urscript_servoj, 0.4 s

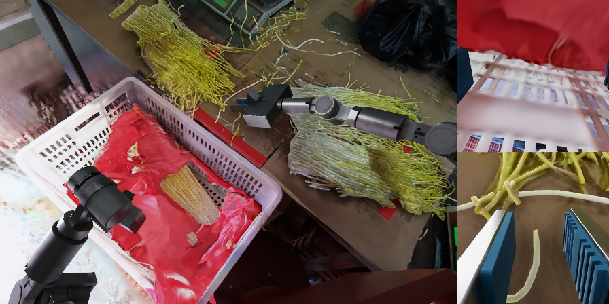R joints -3 98 120 36 14 13 -59, 643 -6 29, 56 50 -65, 67 -75 0, 26. L joints -134 -57 128 -116 -61 124 -13, 366 390 2, -1 0 -100, -69 -72 1, 74. Camera 172 258 760, 38 -23 -89, -26 -96 13
servoj([-0.0478, 1.7072, 2.0886, 0.6369, 0.2488, 0.2242, -1.0289]) # right
rq_move(166) # right
servoj([-2.3372, -1.0020, 2.2306, -2.0267, -1.0693, 2.1572, -0.2285]) # left
rq_move(0) # left

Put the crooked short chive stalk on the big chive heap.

servoj([-0.0624, 1.7265, 2.0722, 0.5918, 0.2536, 0.2476, -1.0111]) # right
rq_move(171) # right
servoj([-2.3350, -0.9961, 2.2265, -2.0273, -1.0712, 2.1566, -0.2233]) # left
